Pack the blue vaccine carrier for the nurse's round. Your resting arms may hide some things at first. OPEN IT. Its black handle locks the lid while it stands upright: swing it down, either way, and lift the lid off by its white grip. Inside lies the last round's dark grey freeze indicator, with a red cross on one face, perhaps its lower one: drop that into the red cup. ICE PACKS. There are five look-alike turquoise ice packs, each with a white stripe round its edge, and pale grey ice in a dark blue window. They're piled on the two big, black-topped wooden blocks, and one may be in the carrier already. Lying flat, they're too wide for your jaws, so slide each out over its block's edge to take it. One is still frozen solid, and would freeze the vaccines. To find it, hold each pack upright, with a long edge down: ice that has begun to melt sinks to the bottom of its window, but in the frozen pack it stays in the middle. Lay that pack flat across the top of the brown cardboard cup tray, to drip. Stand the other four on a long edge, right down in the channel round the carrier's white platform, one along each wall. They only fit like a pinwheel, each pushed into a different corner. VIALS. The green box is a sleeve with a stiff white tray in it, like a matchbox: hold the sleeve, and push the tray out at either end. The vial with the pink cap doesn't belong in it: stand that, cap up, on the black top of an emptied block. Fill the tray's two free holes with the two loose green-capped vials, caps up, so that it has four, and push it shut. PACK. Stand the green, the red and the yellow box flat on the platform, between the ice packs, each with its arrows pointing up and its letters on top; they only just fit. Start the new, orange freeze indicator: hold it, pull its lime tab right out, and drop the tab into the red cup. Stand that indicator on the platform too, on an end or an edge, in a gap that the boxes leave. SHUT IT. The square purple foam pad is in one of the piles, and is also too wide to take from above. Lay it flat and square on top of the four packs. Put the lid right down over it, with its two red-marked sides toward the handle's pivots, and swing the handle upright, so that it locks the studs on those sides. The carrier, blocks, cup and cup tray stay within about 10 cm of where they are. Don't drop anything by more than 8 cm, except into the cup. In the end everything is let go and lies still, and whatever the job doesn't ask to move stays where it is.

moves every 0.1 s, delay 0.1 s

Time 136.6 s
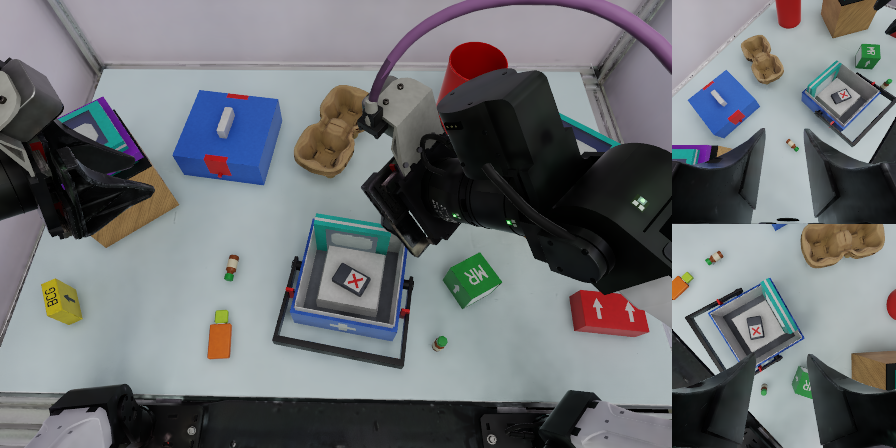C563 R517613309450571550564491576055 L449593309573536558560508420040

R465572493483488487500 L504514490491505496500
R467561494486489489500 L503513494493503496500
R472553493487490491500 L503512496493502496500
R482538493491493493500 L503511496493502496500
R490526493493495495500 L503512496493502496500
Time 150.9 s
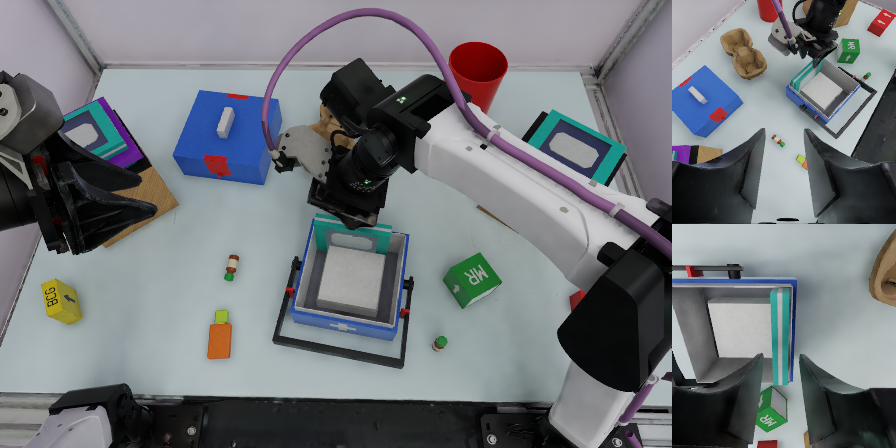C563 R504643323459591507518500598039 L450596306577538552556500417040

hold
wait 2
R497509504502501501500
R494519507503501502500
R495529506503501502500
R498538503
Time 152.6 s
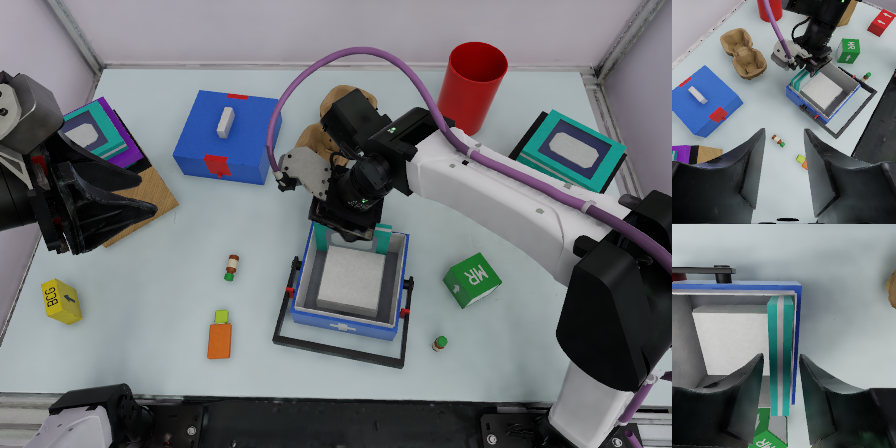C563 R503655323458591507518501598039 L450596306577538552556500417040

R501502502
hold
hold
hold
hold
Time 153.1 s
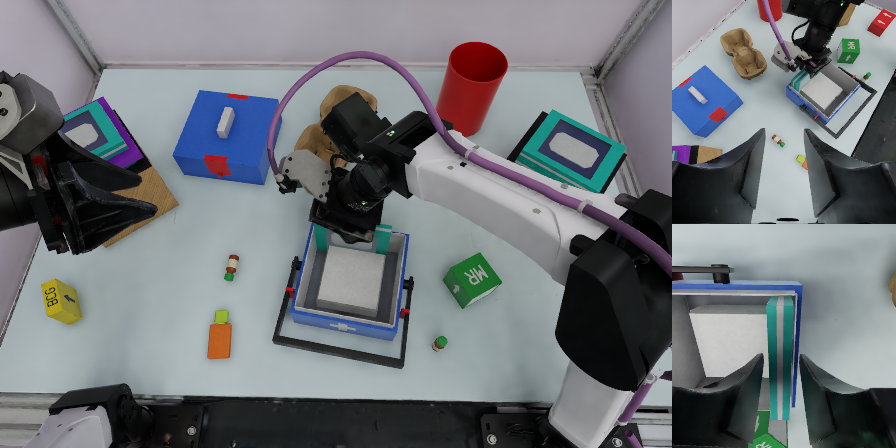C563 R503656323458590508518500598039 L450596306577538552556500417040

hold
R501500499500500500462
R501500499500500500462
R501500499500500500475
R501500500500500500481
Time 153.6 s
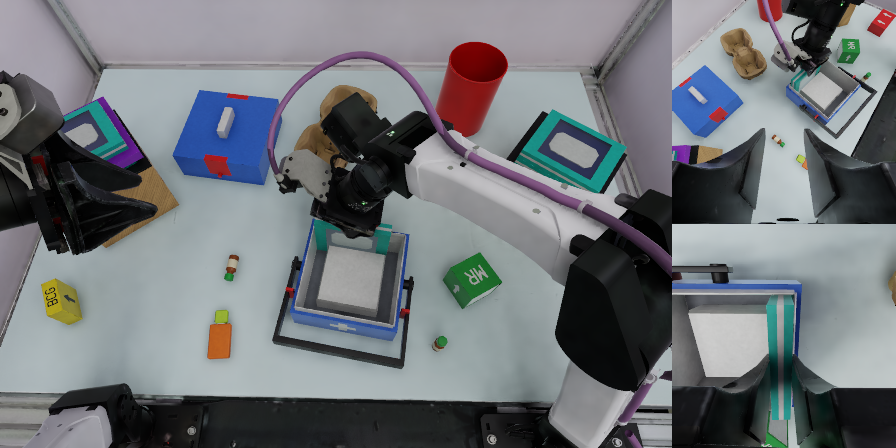C563 R503656323458591508518500598020 L450596306577538552556500417040

R501500500500500500481
R501500500500500500481
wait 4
R502488498
R503476497499500499490
R504466496
R504456495498500498490
R502449497
R502446496
R503445498
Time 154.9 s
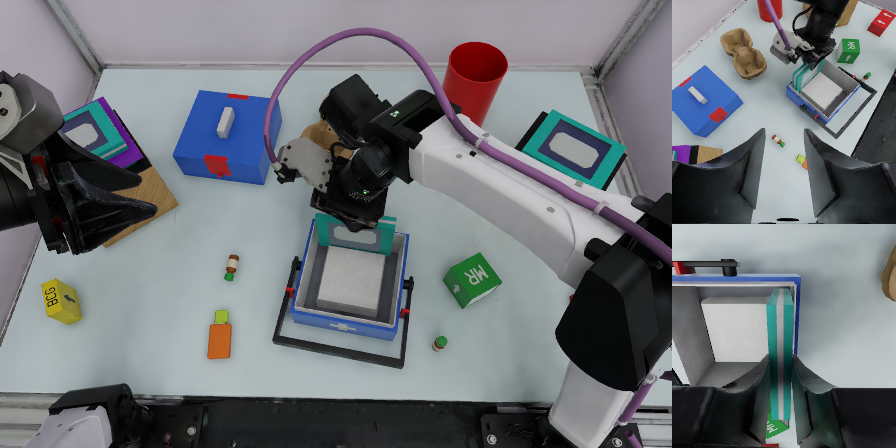C563 R504647323460592507519501598020 L450596306577538552556500417040

R504444499501500499490
R497442521513502498490
R491445541525504497490
R487467568541509492490
R483487586553512488490
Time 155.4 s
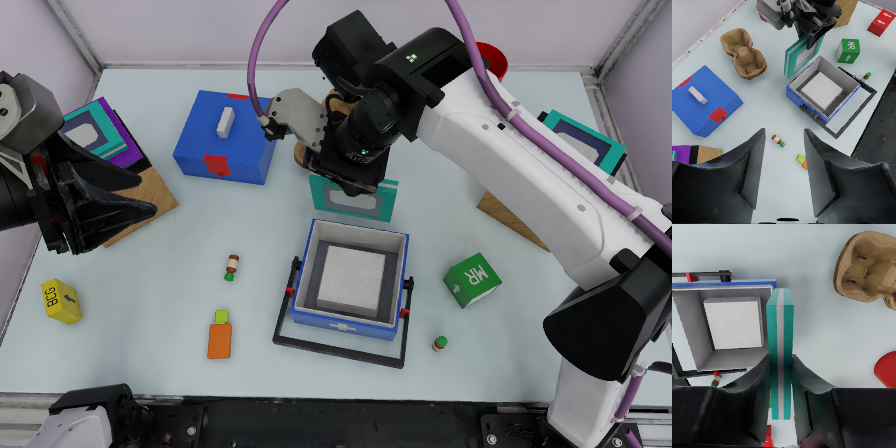C563 R503629330461590520521488597020 L450596306577538552556500417040

R480498595560513485490
R479500602564514485490
R481495602565515486490
R483487598565515488490
R487477587558514491490
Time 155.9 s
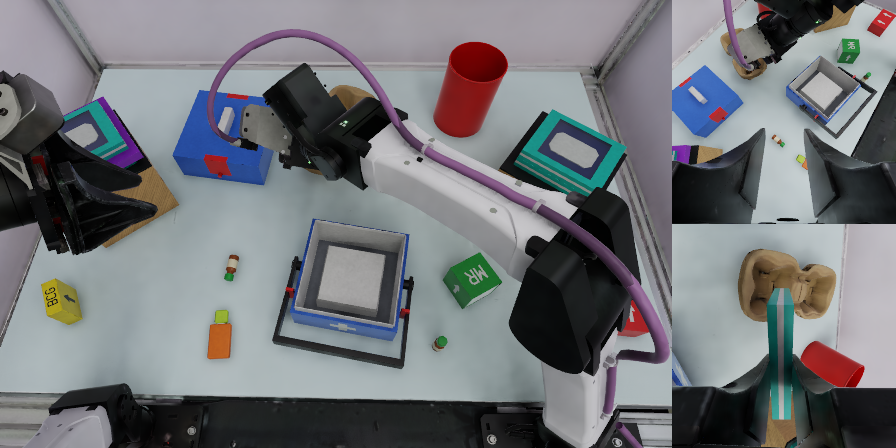C563 R498641357484570569518433572020 L450596306577538552556500417040

R489469575552513494490
R493470553539510497490
R497474535528508499490
R499469521519506502490
R500465514515505504490
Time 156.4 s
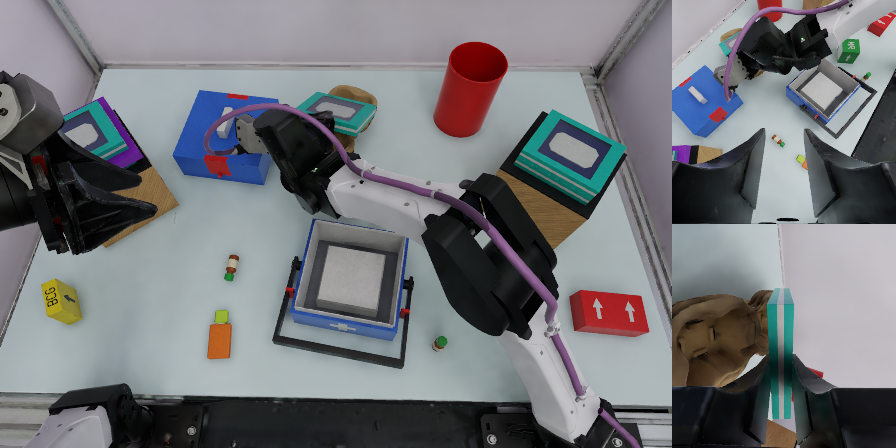C563 R494649376496539592509409540020 L450596306577538552556500417040

R500466510512504505490
R500469509510504505490
R501472508509504504490
R501473507508504504490
R500474507508503504490
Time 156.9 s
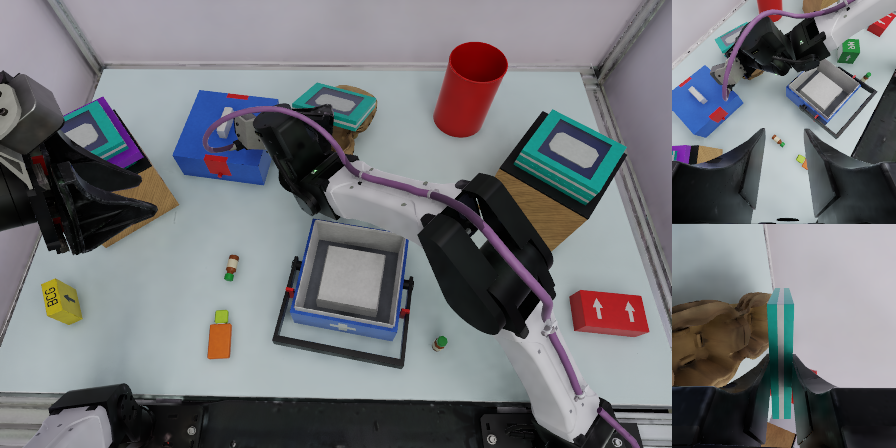C563 R494646378497534594509407534020 L450596306577538552556500417040

R499478506506502504490
R498482505505501503490
R499489503502501502490
R500496501
hold
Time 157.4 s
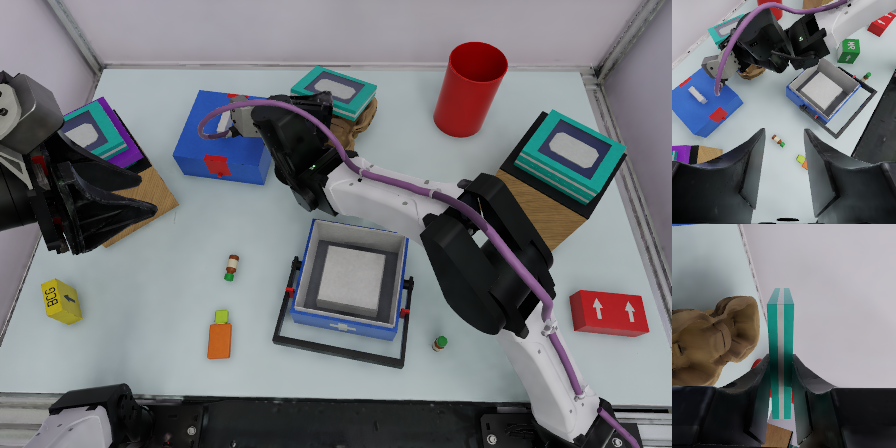C563 R493639380499527596514405527020 L450596306577538552556500417040

R500504499
R501505499
R501504499
R501504499
R500503499
R500502499
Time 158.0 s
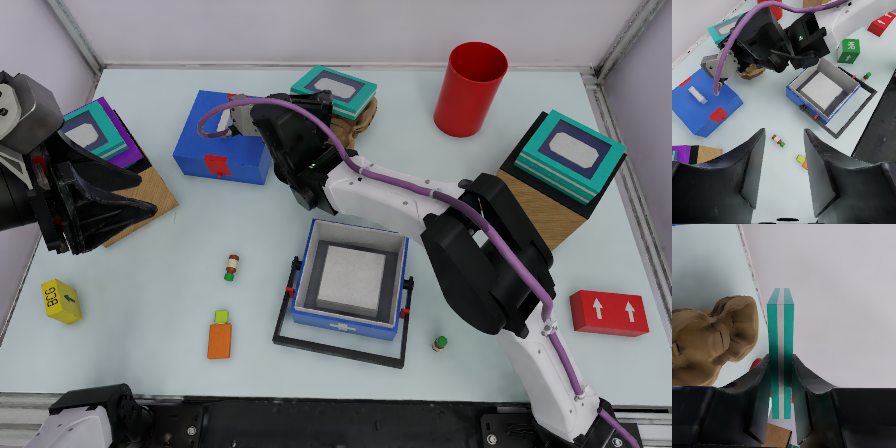C563 R493640380499528596513405528020 L450596306577538552556500417040

hold
hold
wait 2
R500506501502500502490
R500513502503500502490
R500523502503500502490
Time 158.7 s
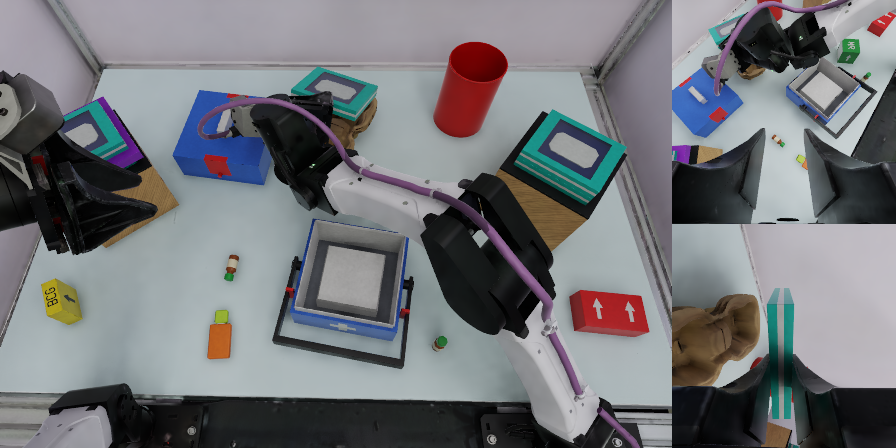C563 R493640380499528596513405528020 L450596306577538552556500417040

R501536501
R502545500
R503547499498500498490
R503537499498500498490
R503526499
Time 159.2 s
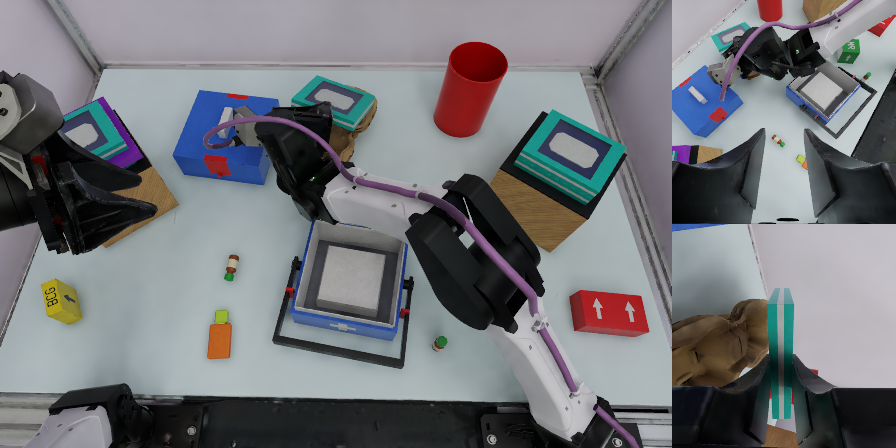C563 R493648380499527596514405527020 L450596306577538552556500417040

R502517499
R502515498
R503516498
R503517498
R503517498
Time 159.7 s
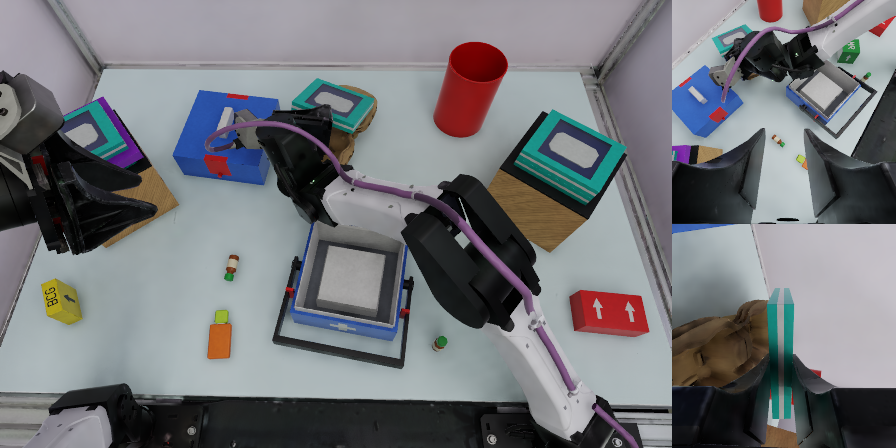C563 R493649380499526597515405526020 L450596306577538552556500417040

R503517498
R503516498
R502511499
R501505499
R500498500
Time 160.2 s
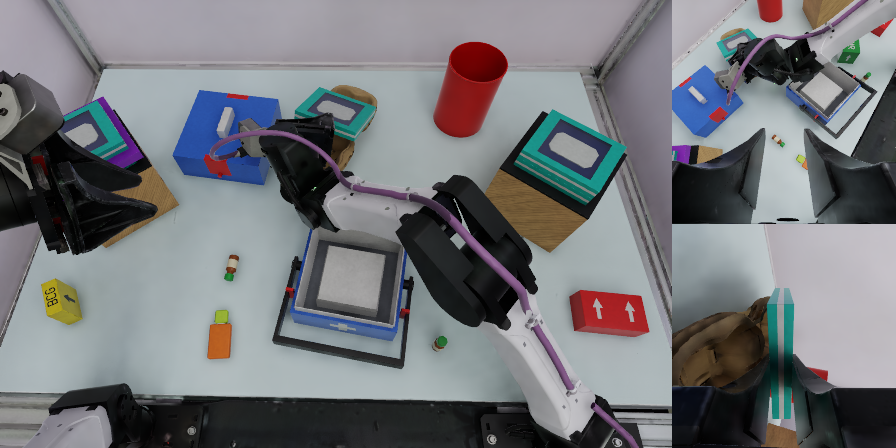C563 R494654380499528596514405527020 L450596306577538552556500417040

R500497500
R500497500
R500497500
R500497500
R499497500
R500497500
R500497500
R499497500
R499498500
R499498500500500499525
R500498500500500499525
R500497500500500499524
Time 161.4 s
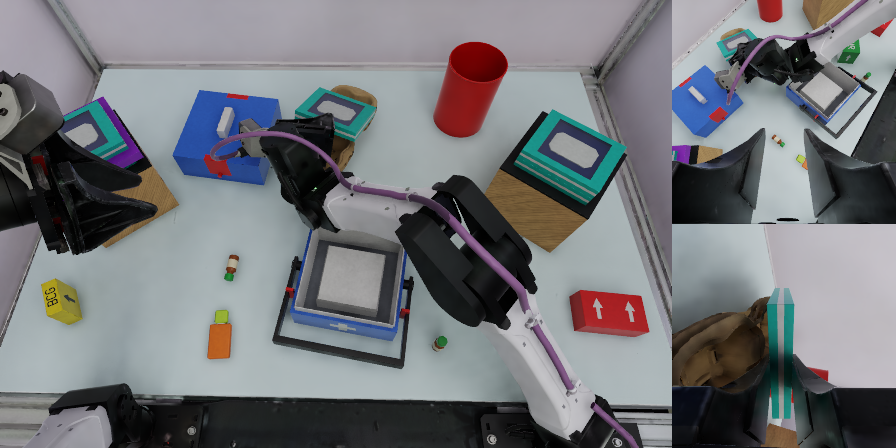C563 R494654380499527596514405527031 L450596306577538552556500417040

R500498500
R500498500
R500498500
R500498500
R498495500499500501500
R497492501499500502500
R497497497493500504500
R496501495488500507500
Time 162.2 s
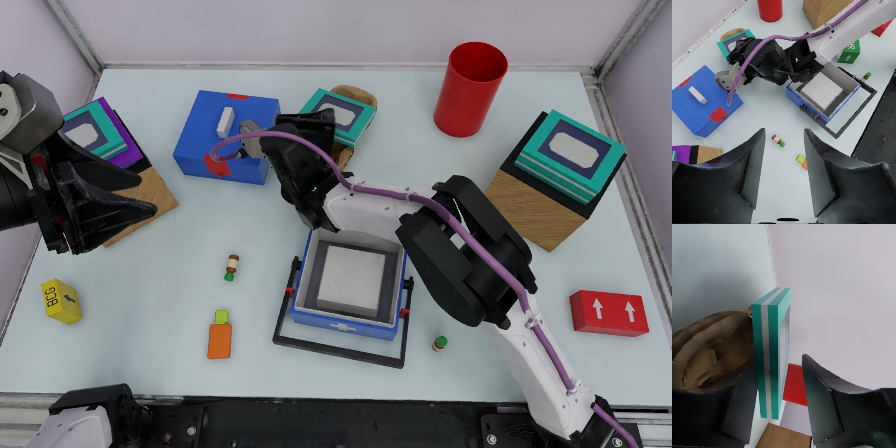C563 R494655380499529596513405528044 L450596306577538552556500417040

R495505491482499510500
R494506488479499512500
R494507486477499513500
R494507485476500513500
R493501485477500514500
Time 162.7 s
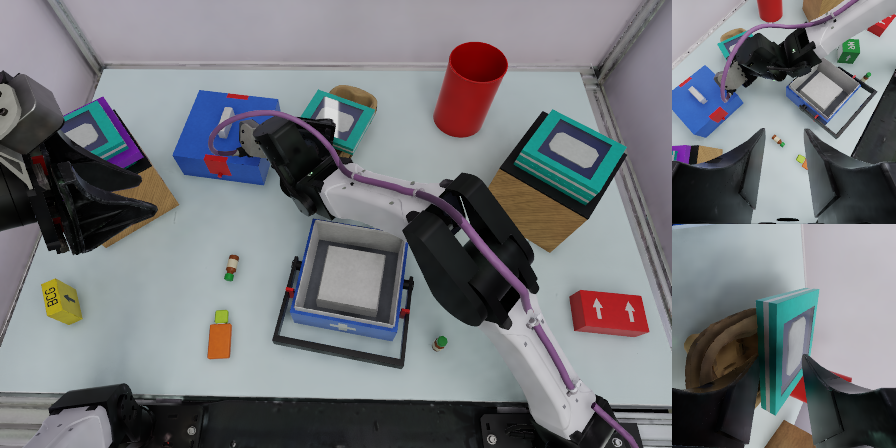C563 R492660377497547588520414547044 L450596306577538552556500417040

R492497483477500514500
R491491479483500511500
R491487475489500507500
R491481471492500503500
R491473470495500501500
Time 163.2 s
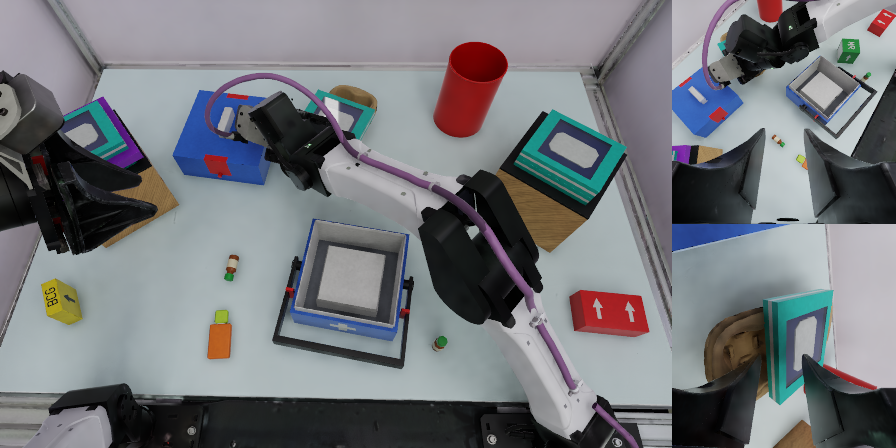C563 R491658374491561579530426560044 L450596306577538552556500417040

R488460470496499501500
R488448472
R491453480
R496466486
R501483489
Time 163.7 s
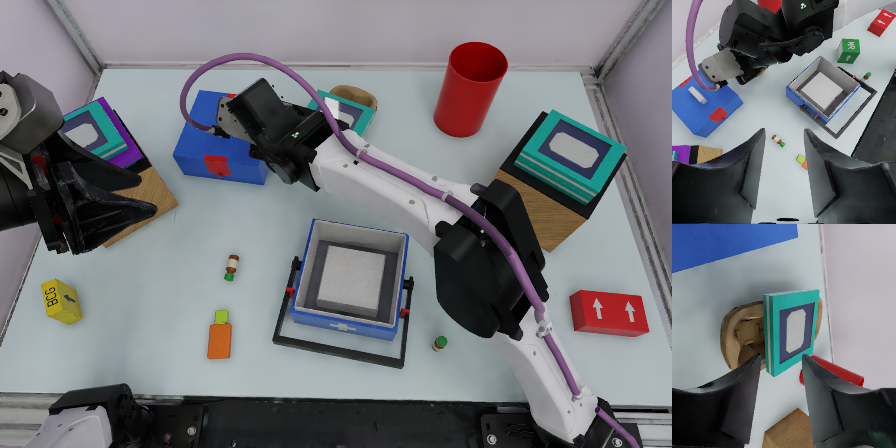C563 R486644367488562577530428563044 L450596306577538552556500417040

R502495490
R502498491
R500496492
R499495493
R499495493
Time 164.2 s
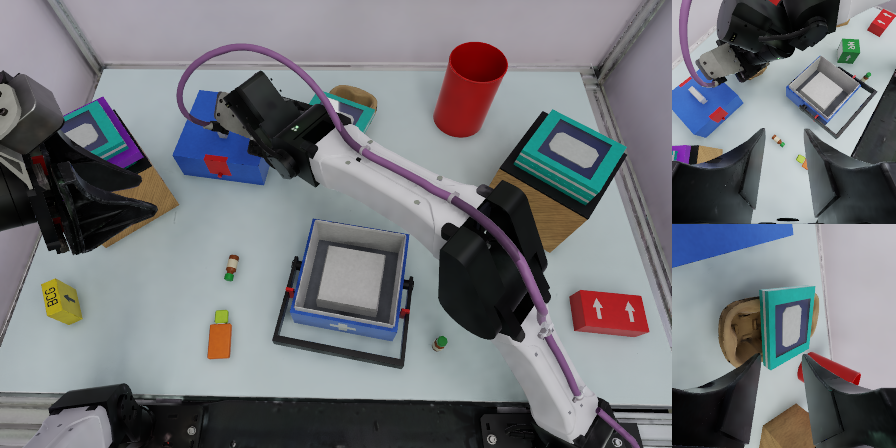C563 R487644366490564576530429564044 L450596306577538552556500417040

R498495494
R498495496
R499494498
R501495500
R501497501
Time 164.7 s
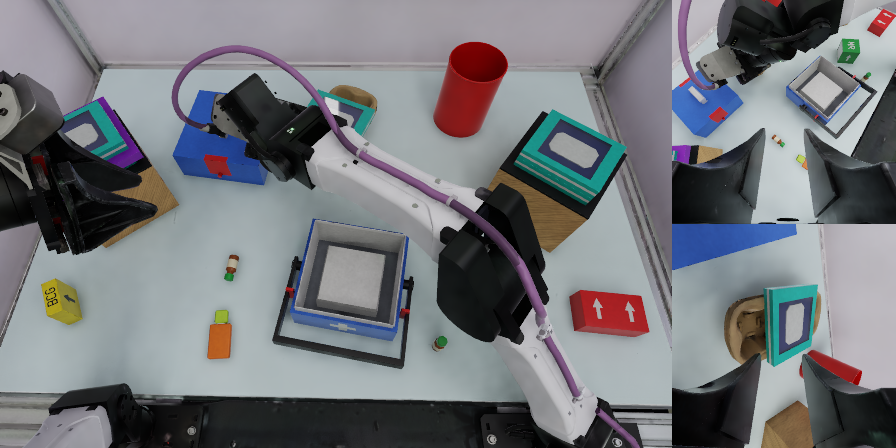C563 R486644364490565576530429564044 L450596306577538552556500417040

R501497501
R501497501
R501497501
R501498501
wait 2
R500502501
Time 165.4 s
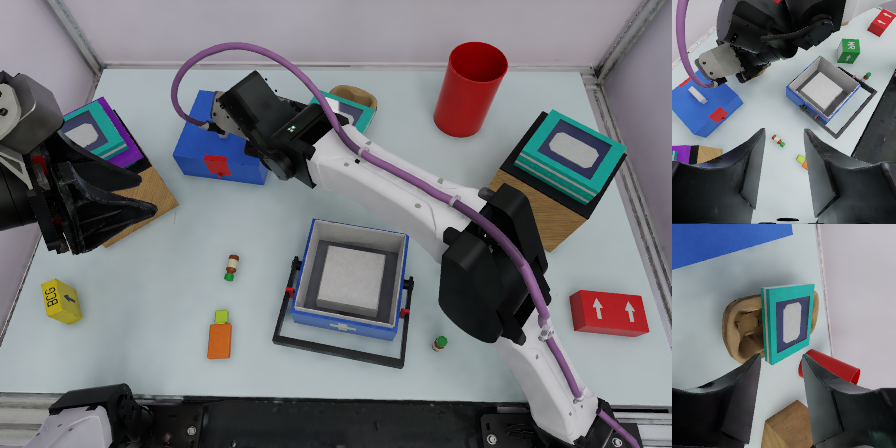C563 R486642364490564576531429563044 L450596306577538552556500417040

R500502501
R500502501
R500502501
R515496500499506503500
R531490499498512506500
R555479497497523512500
R579470496496532516500
R593471496494538519500
R597477494493540520500
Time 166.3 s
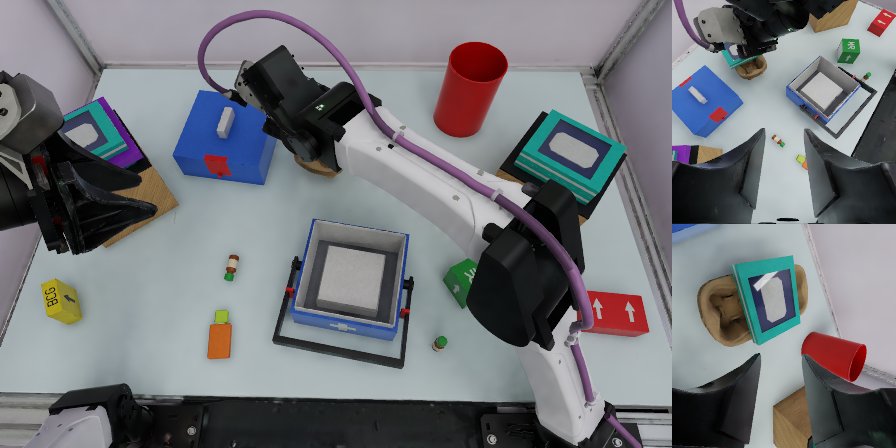C563 R500633364497563577551435556044 L450596306577538552556500417040

R595486492492540521500
R593492491491539521500
R592500490490539522500
R591504489489539523500
R589511489488539524500
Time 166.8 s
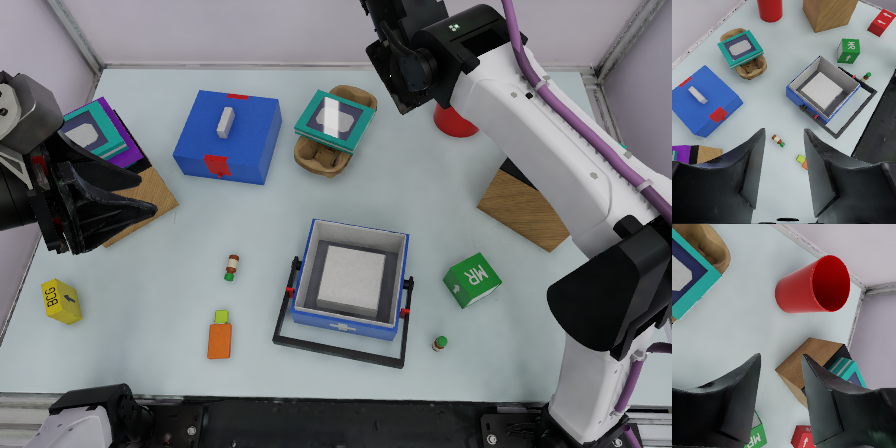C563 R542618365519567572589457516044 L450596306577538552556500417040

R586514489488538524500
R584513490489538525500
R582512490490538526500
R580517492491537526500
R578528495490536526500
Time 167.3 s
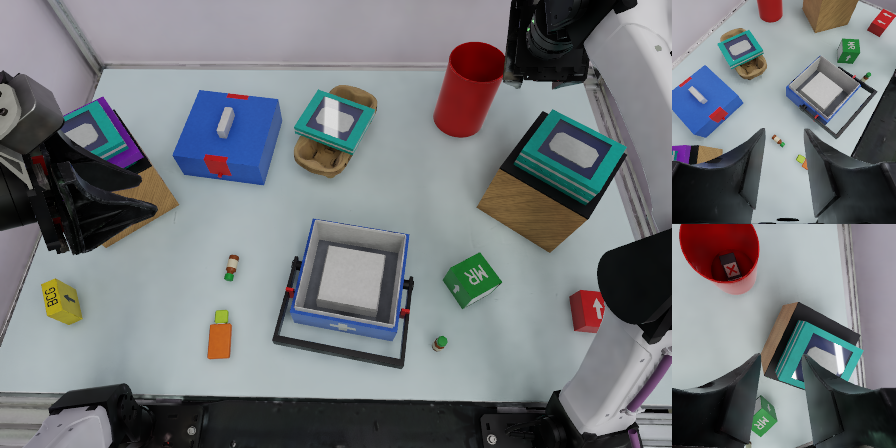C563 R581612363532576557593485467044 L450596306577538552556500417040

R566542497488530523500
R554547499488525521500
R533543500489516515500
R520536501491510511500
R504528502493504508500
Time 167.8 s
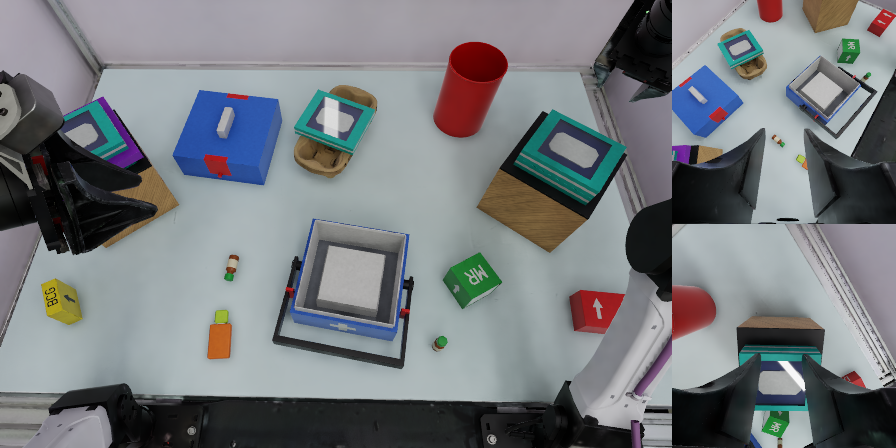C563 R606619363534584542578499438044 L450596306577538552556500417040

R498525501494501506500
R495523501494499505500
R496523502494499505500
R497523501494499504500
R497523501494499504500
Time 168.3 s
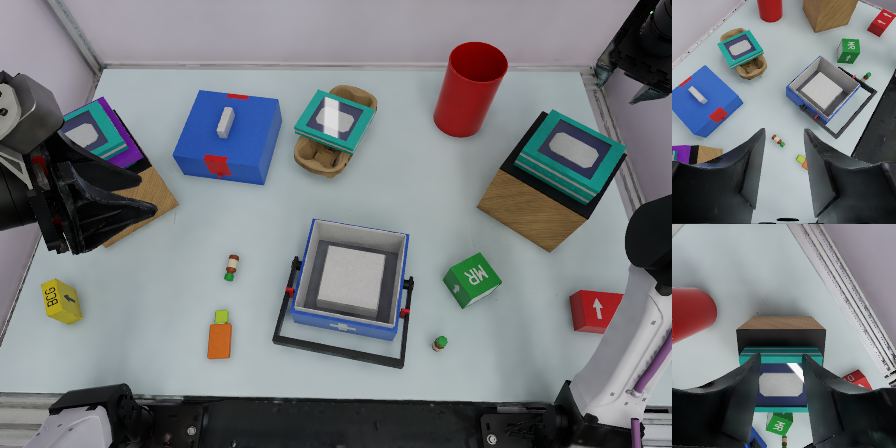C563 R606619363532585542578501437044 L450596306577538552556500417040

R498522501494500503500
R499521500494500503500
R500516499495500502500
R500508498497500501500
R500500497
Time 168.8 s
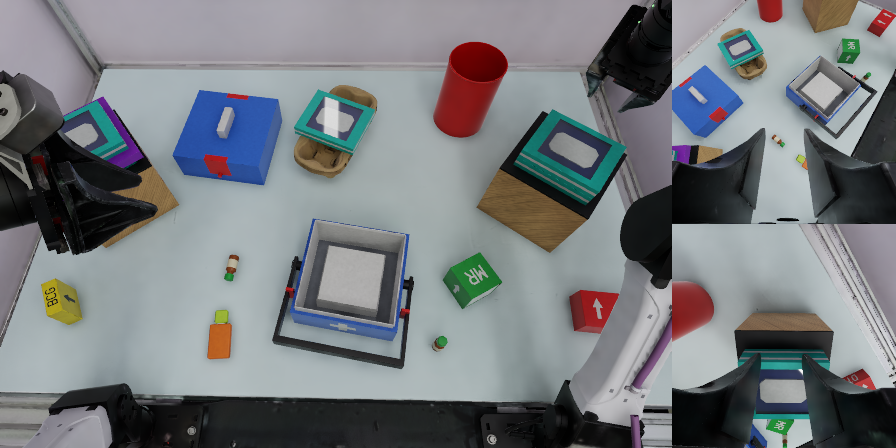C563 R605625364529588537578500438044 L450596306577538552556500417040

R500497498
R500497499
R500496499
R500496499
R500496500
R500496500
R500496500
R500496500
R500496500
R501500504504500499500
R502504508507500498500
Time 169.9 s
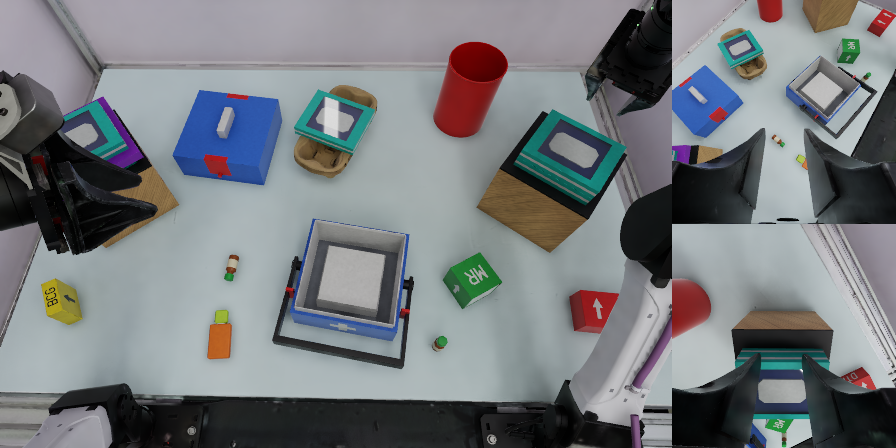C563 R605626363529589536578500438044 L450596306577538552556500417040

R501513508507501498500
R501512511508501498500
R496507506508501498500
R491504500507501498500
R485498490506501498500
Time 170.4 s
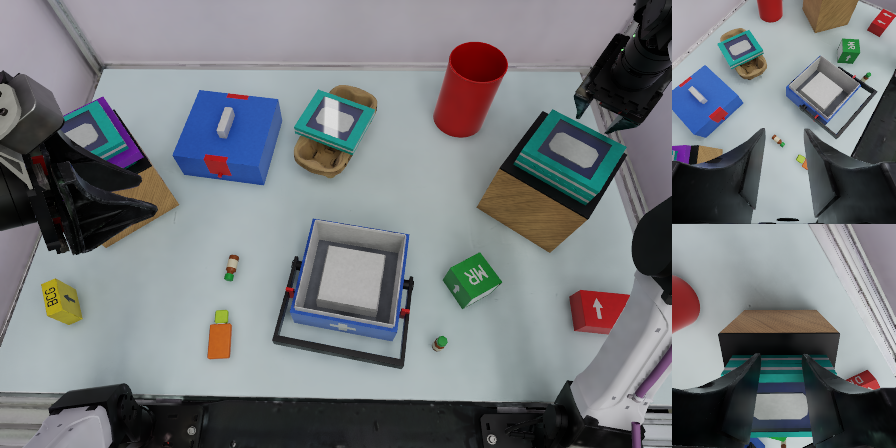C563 R604636360529590534577499437044 L450596306577538552556500417040

R481491486507500498500
R480492485504499498500
R482496486502498499500
R490499494
R495502498
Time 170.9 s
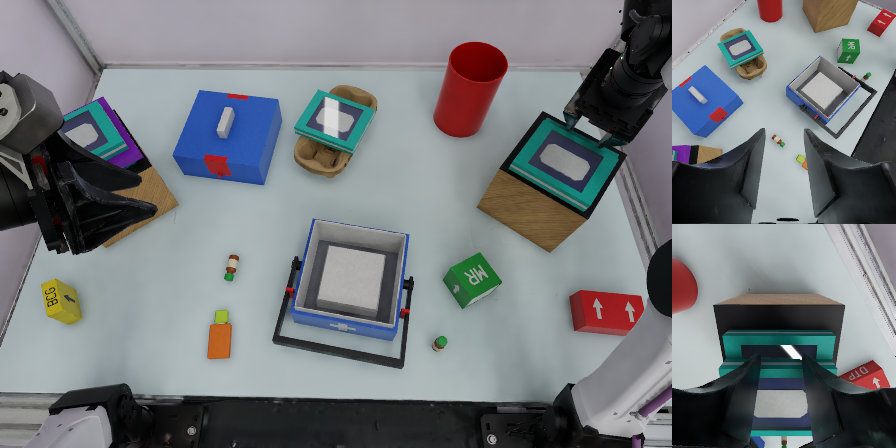C563 R599635354529588537578501437044 L450596306577538552556500417040

R497501500
R497500501
R497500500
R497500501
R497500501
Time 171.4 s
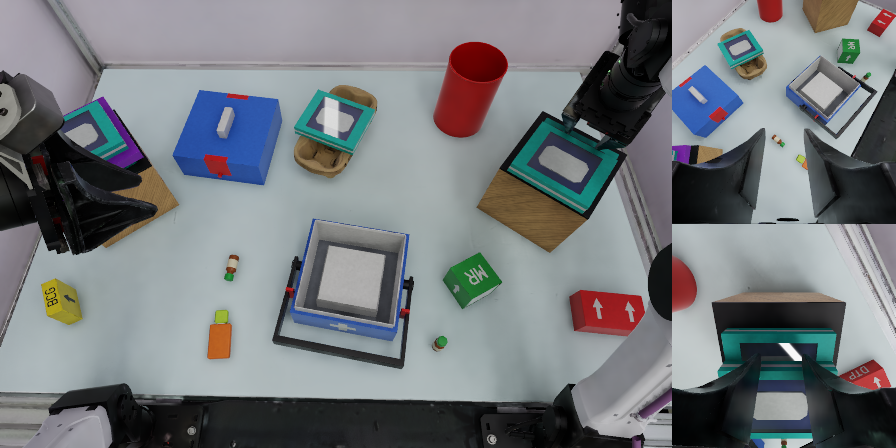C563 R598635354529588537578501437044 L450596306577538552556500417040

R497499500
R498498500
hold
hold
hold
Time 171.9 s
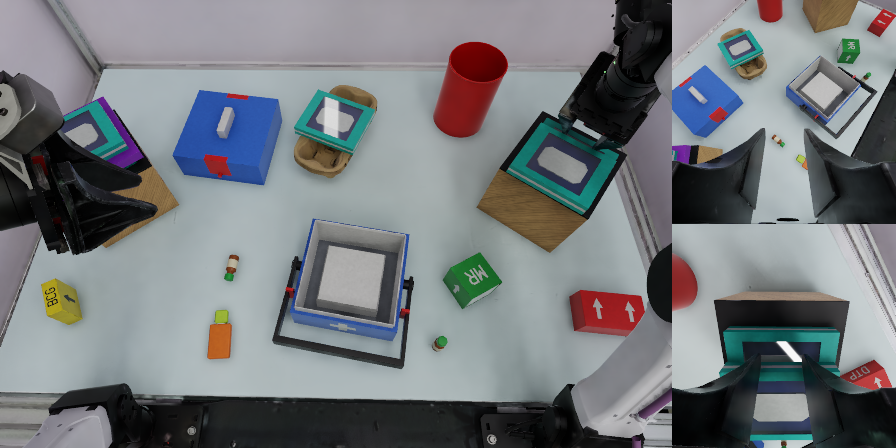C563 R597635354529588537578500438044 L450596306577538552556500417040

hold
R504487498498500499500
R508475496497500498500
R506453497500494490500
R504440500503489482500
R494454491503478466500
R484463483504469453500
R478473472505464445500
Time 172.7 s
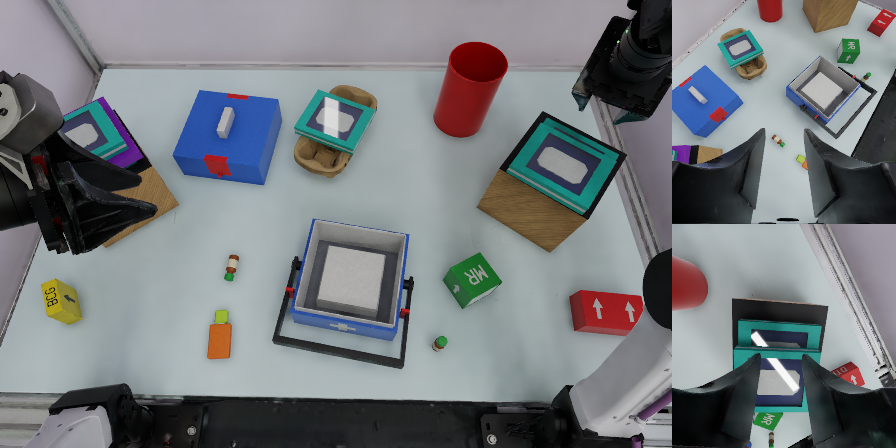C563 R595620352538581545585488448044 L450596306577538552556500417040

R478471475508462442500
R481474481511463442500
R480480485511464442500
R477486483510464442500
R474486482511464442500
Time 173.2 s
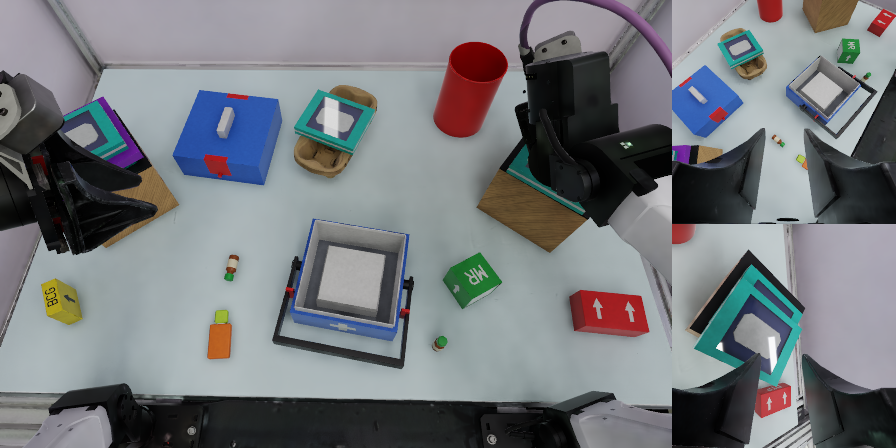C563 R582619335548549573576435494044 L450596306577538552556500417040

R470489480513464445500
R467492479514463447500
R479509490512473460500
R491522502509482471500
R500523511505492484500
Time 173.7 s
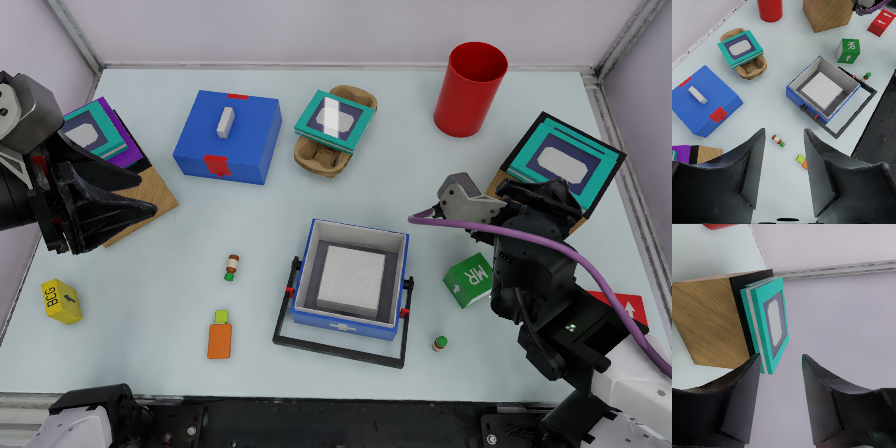C563 R571629323525518595519403513044 L450596306577538552556500417040

R502521513501496491500
R499507512502497497500
R498497509504498500500
R497496508503498500500
R498500506
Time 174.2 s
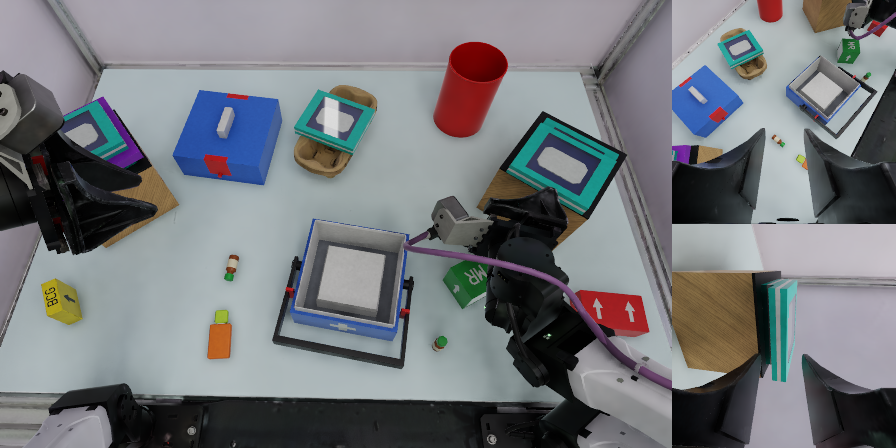C563 R572634325525516596512402513044 L450596306577538552556500417040

R498503506
R498504506
R499504505
R499501503
hold
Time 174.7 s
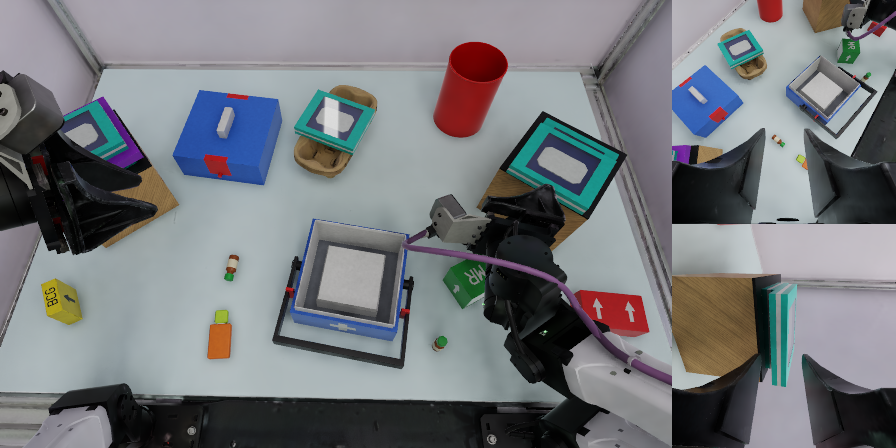C563 R572635326524516596510401514044 L450596306577538552556500417040

hold
hold
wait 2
R501497507501499501500
R502493514503498502500
R506493518503498502500
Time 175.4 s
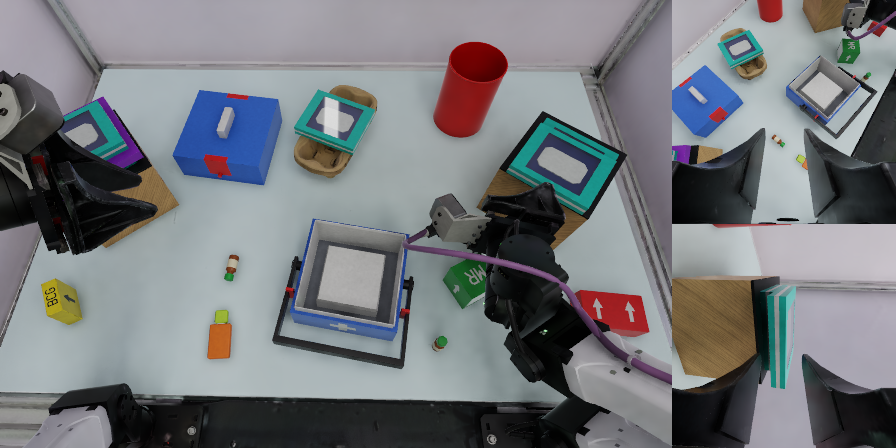C563 R572635327523515596510401513044 L450596306577538552556500417040

R506493520504498502500
R506491521504497501500
R506490522504497501500
R506494518503498501500
R507496515502499501500
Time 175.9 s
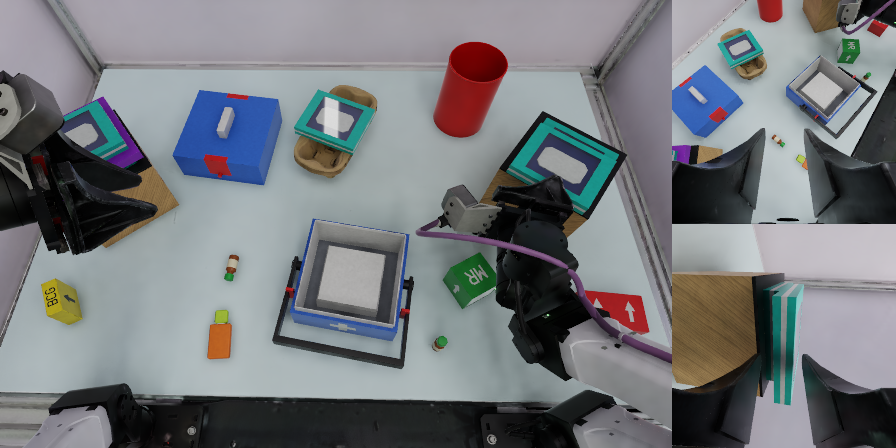C563 R578638332524517596510402515044 L450596306577538552556500417040

R502494512
R499491509503499501500
R496488507504499501500
R497488507504499501500
R497488507504499501500
R497488507504499502500
R497488507504499502500
R497488507504499502500
R497488507504499501500
R497488507504499501500
R497488507504499501500
R497488507504499502500
R497488507504499502500
R496485508504499502460
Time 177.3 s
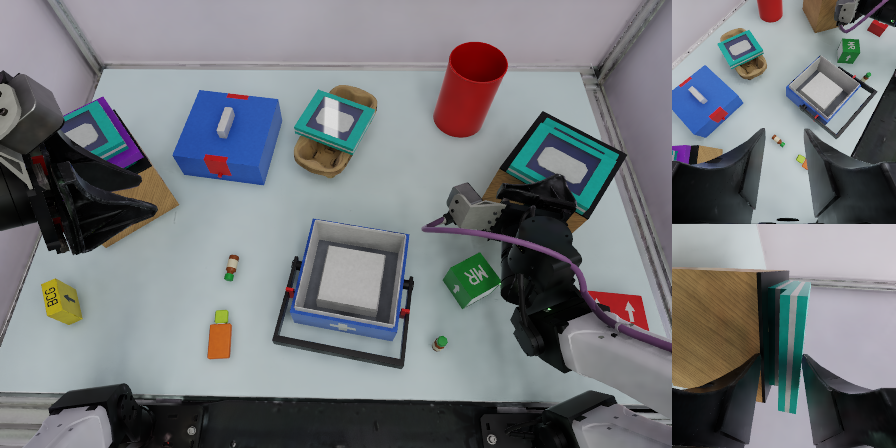C563 R580639333524518595510402516044 L450596306577538552556500417040

R496482510505499502460
R497480509503499502465
R497492505498499501480
R497491503498500501480
R498491502498499501480
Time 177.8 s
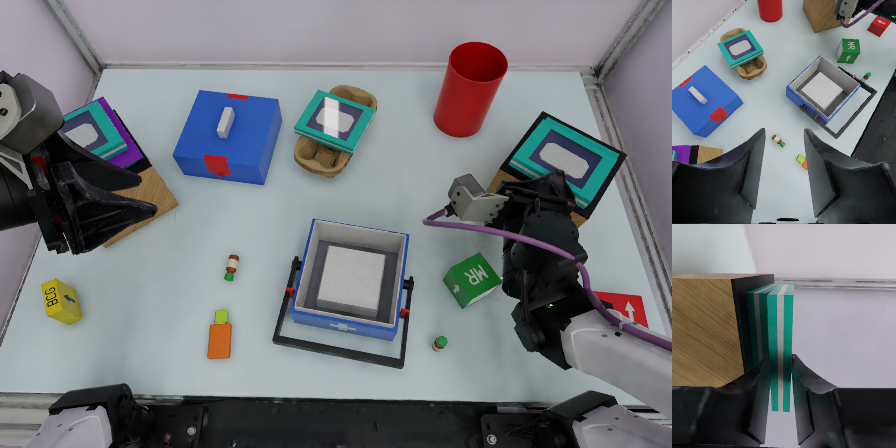C563 R580635335524514596509401512021 L450596306577538552556500417040

R498492502
R498493502
R498494503
R498494503
R498494503
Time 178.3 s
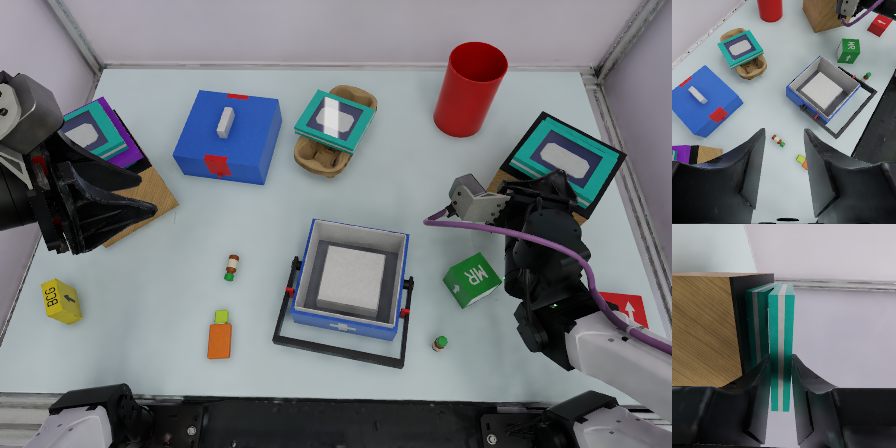C563 R580634334524515596509401513020 L450596306577538552556500417040

R497494503
R498495503
R498495503
R498496502
R499496501
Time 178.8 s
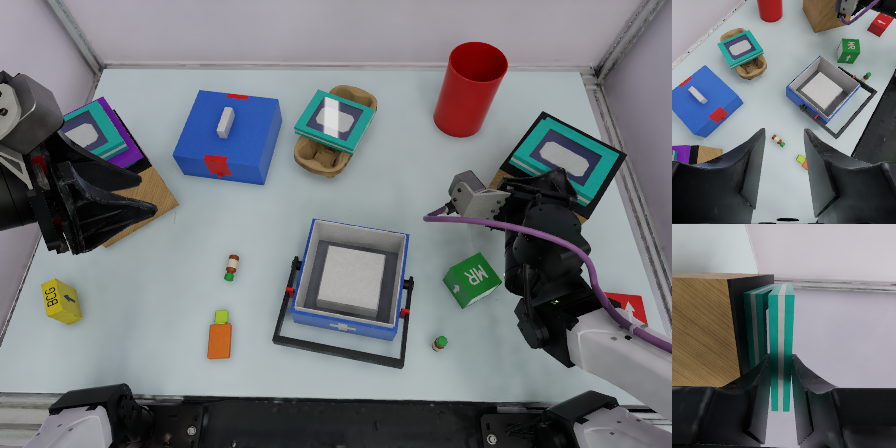C563 R579633335524517596510402515020 L450596306577538552556500417040

R499497501
R499497501
R499497501
R499497501
R499497501
R499497501
R499497501
R500498500
R500498500
R500498500
R500498500
R500498500
R500492496498501500490
R498486492495502500490
R487480486487500502490
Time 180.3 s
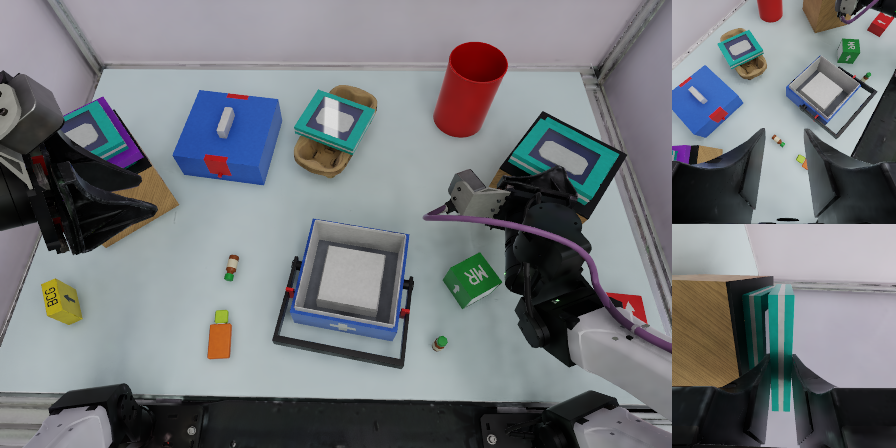C563 R579632335523517596511402515020 L450596306577538552556500417040

R476479480479498504490
R454488475464495510490
R439502470451493514490
R427517468442490515490
R417527465435486516490
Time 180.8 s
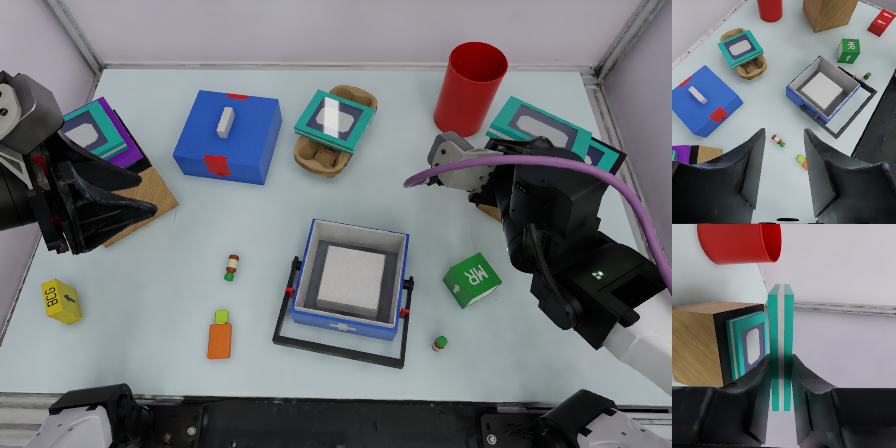C563 R559613334506539592524410537020 L450596306577538552556500417040

R409531462431484518490
R408530458431483519490
R416532455434484517490
R425534453438484515490
R439532458447486512490
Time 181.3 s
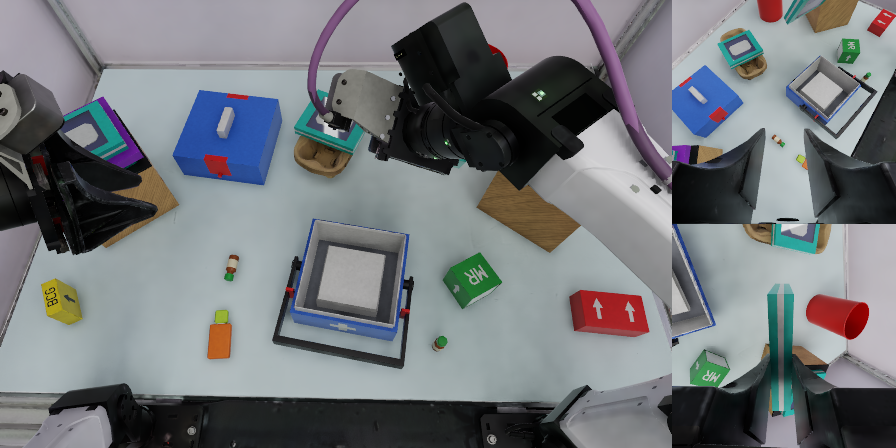C563 R524614333474581553528454584020 L450596306577538552556500417040

R448528464455488510490
R467525470467491505490
R480520477476494501490
R494515478484496498490
R500509479488497497490
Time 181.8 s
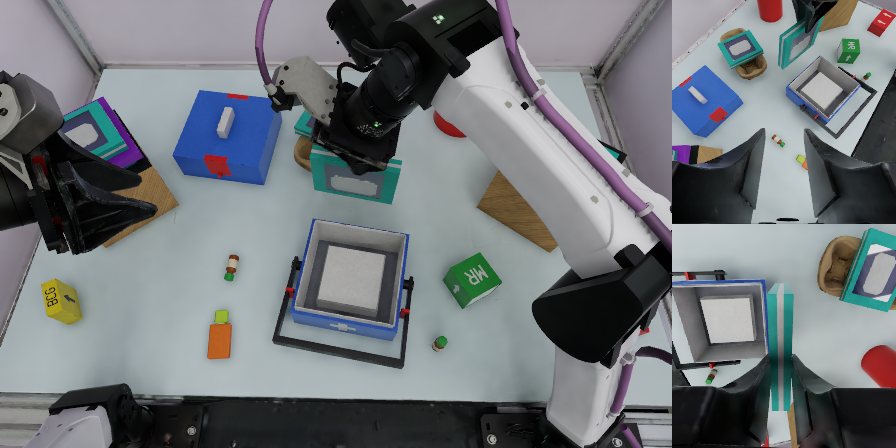C563 R505622331458589517521491597020 L450596306577538552556500417040

R504508480490498497490
R504507481491498497490
R504508483492498497490
R504508484492499497490
R504507486493499497490
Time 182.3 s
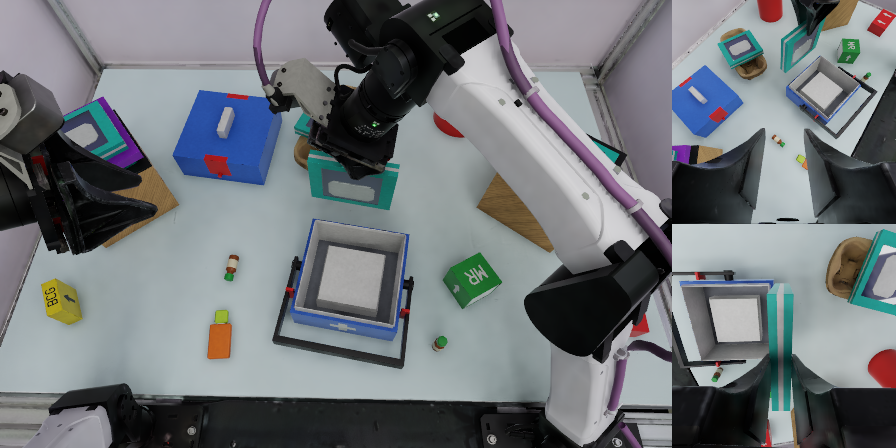C563 R505622329458590512519496598020 L450596306577538552556500417040

R503506489495499497490
R502505493496499498490
R501504497
R501504500
R500502501
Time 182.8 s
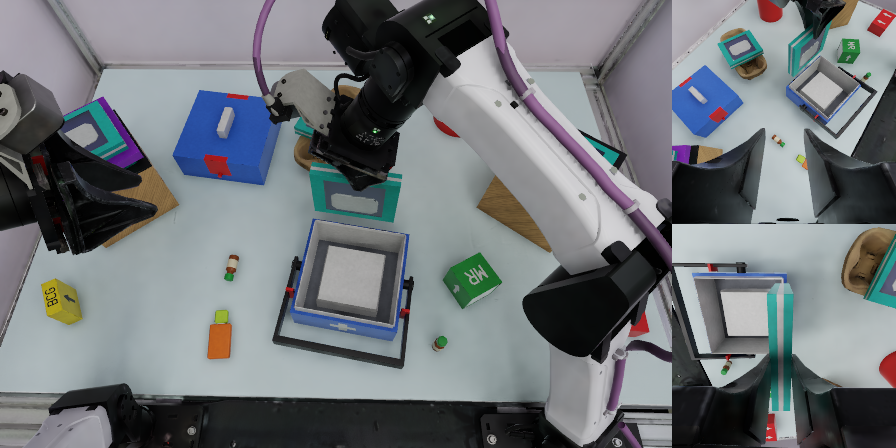C563 R506624326460591507518501598020 L450596306577538552556500417040

hold
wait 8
R502502505503501503490
R503505509505501506490
R502511505505501505490
R500507502506501505490
